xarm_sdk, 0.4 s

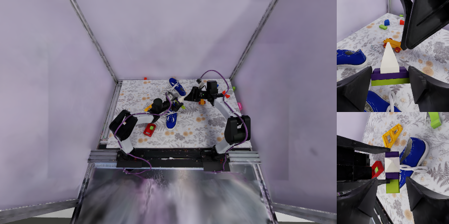R 373 -108 205, 40 82 -41, 42 -56 -71, 50. L 367 -48 184, 57 -82 -1, -82 -57 1, 63. Camera -174 6 953, 50 3 -87, 1 -100 -2
right.set_servo_cartesian([372.5, -108.2, 204.6, -119.8, -34.6, -7.8])
right.set_gripper_position(512)
left.set_servo_cartesian([367.3, -47.5, 184.2, 110.7, -89.1, 13.7])
left.set_gripper_position(640)

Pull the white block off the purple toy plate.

right.set_servo_cartesian([381.0, -80.5, 186.6, -118.9, -34.6, -7.5])
right.set_gripper_position(508)
left.set_servo_cartesian([368.5, -46.2, 185.5, 105.2, -89.2, 19.4])
left.set_gripper_position(228)
